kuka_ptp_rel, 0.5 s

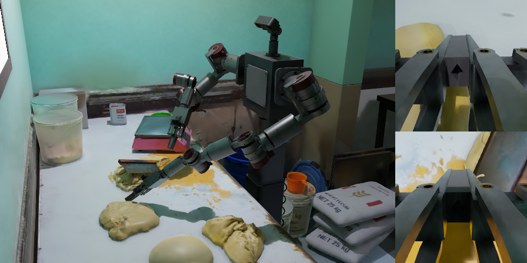R joints 144 -81 -112 -97 32 101 11, 435 -85 165, 46 39 -79, 64 -77 0, 0. L joints 32 89 0 -26 -20 17 -38, 689 113 26, 70 -33 -63, -66 -64 -40, 0. Camera 943 1674 907, -32 -88 -34, -94 35 0

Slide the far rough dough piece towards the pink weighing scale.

R: GRIP(0.1)
L: PTP_REL {A1 5.61, A2 -14.11, A3 -7.41, A4 -21.69, A5 11.21, A6 5.77, A7 -2.81}
